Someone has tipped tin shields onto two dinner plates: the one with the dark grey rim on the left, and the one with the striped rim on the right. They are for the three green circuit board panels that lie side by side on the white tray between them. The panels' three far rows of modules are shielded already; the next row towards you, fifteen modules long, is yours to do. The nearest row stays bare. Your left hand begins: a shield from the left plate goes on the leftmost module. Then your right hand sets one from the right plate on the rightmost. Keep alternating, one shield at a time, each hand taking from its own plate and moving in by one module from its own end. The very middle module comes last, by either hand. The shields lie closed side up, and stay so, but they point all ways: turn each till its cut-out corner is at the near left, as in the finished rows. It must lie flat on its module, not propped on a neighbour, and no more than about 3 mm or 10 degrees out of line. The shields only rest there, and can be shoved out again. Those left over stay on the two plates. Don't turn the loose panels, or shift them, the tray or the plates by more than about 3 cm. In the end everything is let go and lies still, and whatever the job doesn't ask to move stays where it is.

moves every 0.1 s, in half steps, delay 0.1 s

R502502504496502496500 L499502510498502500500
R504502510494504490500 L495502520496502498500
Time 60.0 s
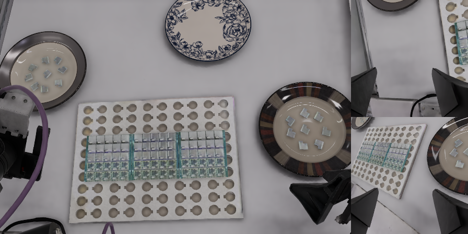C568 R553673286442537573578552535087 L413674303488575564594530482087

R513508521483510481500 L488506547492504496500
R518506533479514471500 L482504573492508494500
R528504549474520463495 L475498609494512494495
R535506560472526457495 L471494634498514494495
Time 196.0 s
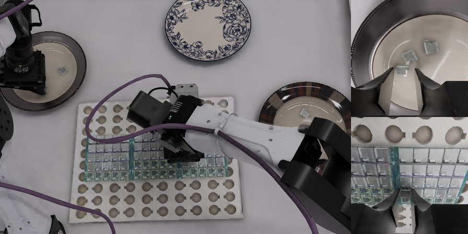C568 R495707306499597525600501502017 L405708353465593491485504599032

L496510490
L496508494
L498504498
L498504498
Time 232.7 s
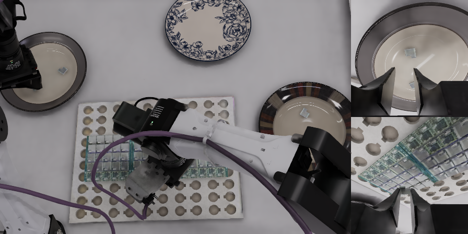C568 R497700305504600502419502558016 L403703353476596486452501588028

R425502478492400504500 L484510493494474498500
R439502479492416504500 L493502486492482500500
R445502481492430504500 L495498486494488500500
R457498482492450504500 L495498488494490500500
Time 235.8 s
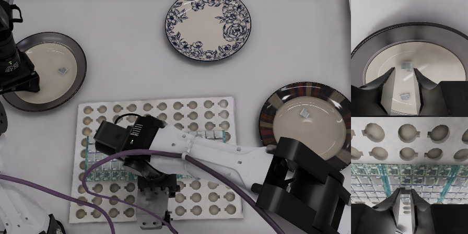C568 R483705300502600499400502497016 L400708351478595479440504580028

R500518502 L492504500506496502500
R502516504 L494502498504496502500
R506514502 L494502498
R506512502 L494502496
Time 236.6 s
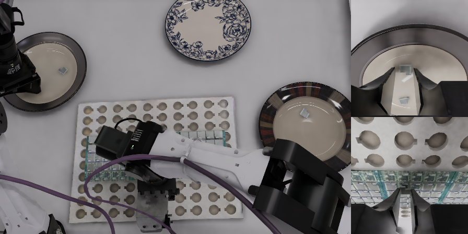C568 R483707300501600500400501497016 L400709352478595480440503580028

R502504502 L496508492
L496508492
L496508492
L496506494
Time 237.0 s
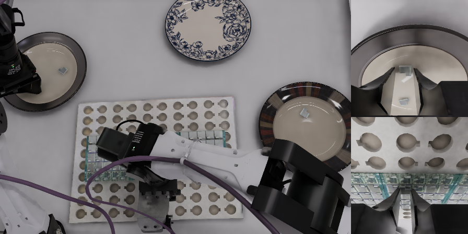C568 R483708300501600501400501498016 L400709352478596480440502580028

L496506492
L496506492
L496504492
L496504492
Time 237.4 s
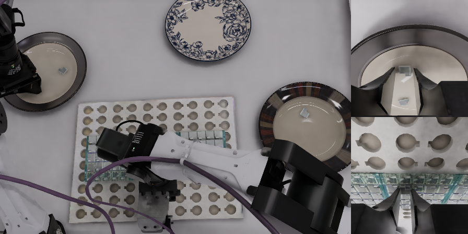C568 R483708300501600502400501498016 L400710352478596481440502580028

L496504492
L496504492
L496504494
L496504494
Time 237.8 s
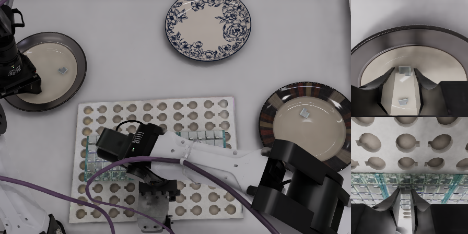C568 R483708300501600502400501498016 L400710352478596482439501579028

L498504494
L498504494
L498504494
L498504494
L498504494
L498504494
R502500500500500500514 L498500496498500500495
R502500500500500500506 L500498500500500500495
L500498500500500500492
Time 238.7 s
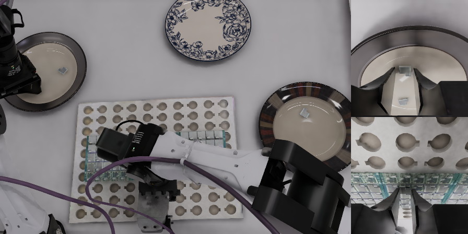C568 R483708300501600502400501498022 L400710352478596481438501579026

L498498502502500500492
L498498502502500500492
L496498504502500502492
L496498506502500502492
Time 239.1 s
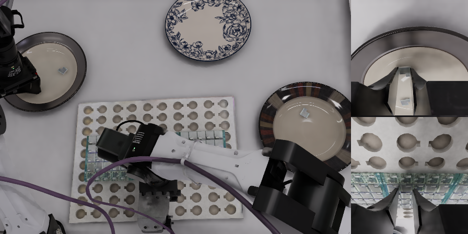C568 R483708300501600502400501498022 L400710351479596480438503579017

L496498506502500502495
L496498508502500502495
L496498508502500502506
L496498506
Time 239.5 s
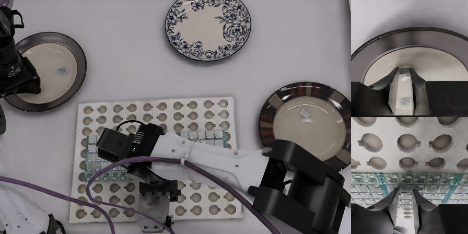C568 R484708300501600501400501498022 L400710351479596480438503579017

L496498506
L496498506
L496498506
L496498506
L496498506
L496498506
L496498506
L502498506
L510498503
L512498503
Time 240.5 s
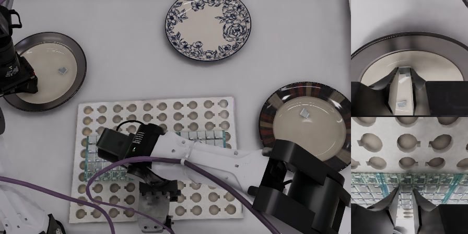C568 R483708300501600502400501498022 L398710352477596481438501578017

L512498503
L512498501
L512498501
L510498498
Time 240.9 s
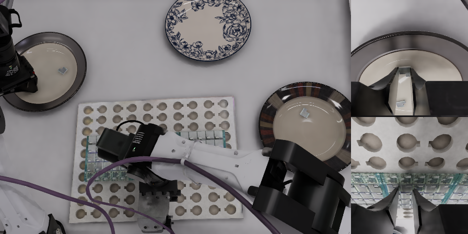C568 R483708300501600502400501498022 L398710352477596481438500578017

L508498498
R494476502502500506500 L506480502504502498500
R488450505505500512500 L504462508510502500500
R486432507507500516500 L502440510514502503500
R486424507507502518500 L503420514520502503500
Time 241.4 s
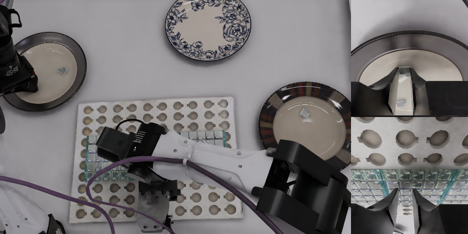C568 R482703300497600503400497498022 L398709352478596482438500578017

R500432504503512514500 L518398505524514505500
R514444501496520508500 L536388494526524507500
R538454500488540503500 L569400469518546507500
R558458499480556499500 L594418453512564505500
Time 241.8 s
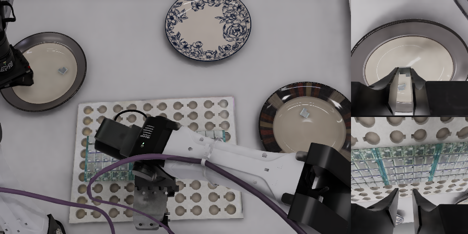C568 R482693301490599506401490502022 L400699352475596491441493580017

R576460496472576499500 L617448434504586506500
R590458500468590500500 L628468422498602506500
R602462499466604504500 L642486409496620506500
R610470493464614508500 L650494408494632506500
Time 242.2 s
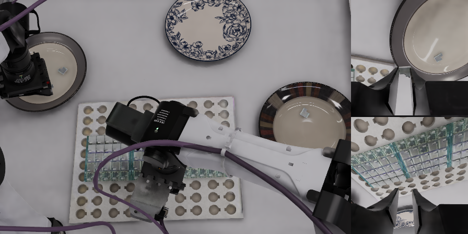C568 R491686302490599501406490533022 L419692340474597500476494597017

R616484488465620514500 L658504406496644506500
R610490489467624520500 L660512410498652506500
R600498493471626525500 L658524412498654504500
R584502502478626531500 L656530416498654502500
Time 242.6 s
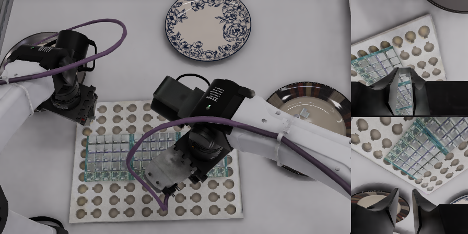C568 R514682301484599496445494583022 L448694321477597512552501585017

R570516506481622529500 L644530425500644500500
R561526511483616527500 L635530431500636498500
R547532514485602523500 L611522444504614496500
R539534514487592519500 L596518457506598494500
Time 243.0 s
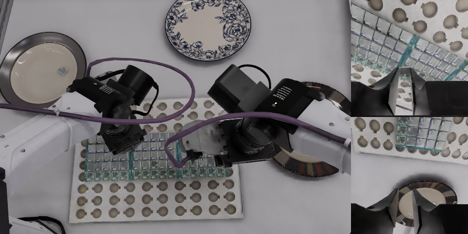C568 R529684300474597502498497600022 L469699308489597520595504532017

R523524515491570516500 L563516473506568496500
R511518513495554514500 L539514486504546496500
R497510514497534512500 L518512497504526498500
R491506512499522510500 L508512500502516498500
